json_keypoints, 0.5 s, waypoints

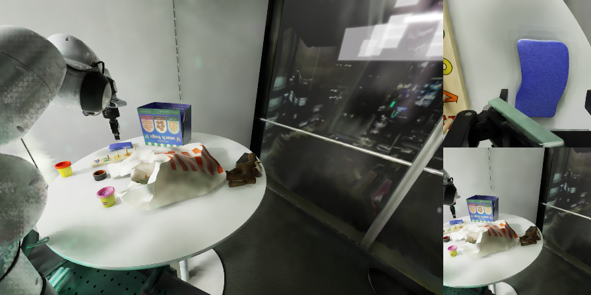R 533 -577 68, -1 -1 -100, 81 -58 0, 84. Camera -321 -34 426, 34 -83 -43, -92 -39 4
{"arm": {"points": [534.7, -576.3, 188.2, 491.4, -547.1, 68.4, 575.6, -607.5, 68.0]}}

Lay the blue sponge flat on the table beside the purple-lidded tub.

{"arm": {"points": [536.0, -574.9, 188.4, 493.0, -545.3, 68.5, 577.5, -605.1, 68.2]}}
